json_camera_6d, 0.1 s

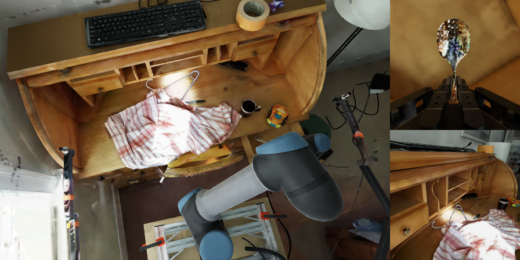R 431 86 1178, -35 12 93, -49 82 -29, 7. Camera 1260, 0 -33 -94
{"arm": {"position": [0.431, 0.086, 1.178], "rotation": [0.796, 0.560, 0.230, -0.493, 0.820, -0.290], "gripper": 0.007}}

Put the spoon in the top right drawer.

{"arm": {"position": [0.438, 0.079, 1.202], "rotation": [0.787, 0.571, 0.233, -0.506, 0.814, -0.287], "gripper": 0.000}}
